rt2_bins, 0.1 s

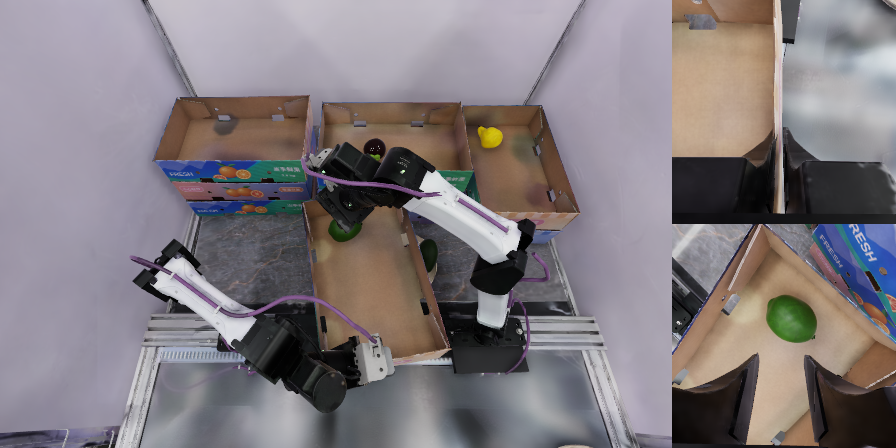R 205 48 305, 38 38 -84, 73 -68 2, 46. L -100 10 232, 13 -82 -56, -99 -15 -1, 3. Camera -180 47 955, 49 3 -87, -1 -100 -5

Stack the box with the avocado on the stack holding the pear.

0 127 135 128 134 119 118 116 128 128 128 128 128 128 255
